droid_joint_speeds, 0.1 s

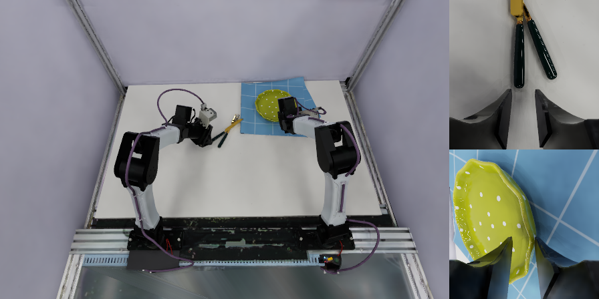R joints 14 122 78 -5 29 87, 529 -222 34, 67 -32 -67, -74 -23 -63, 29. L joints -13 113 67 -7 31 23, 420 125 35, 39 -63 -67, -77 -62 14, 28. Camera -162 26 955, 50 3 -87, 0 -100 -3

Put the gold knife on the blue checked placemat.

[-0.01, -0.30, -0.14, -0.07, 0.00, 0.00, 0.67, -0.04, 0.17, 0.04, 0.13, 0.00, -0.04, 0.69]
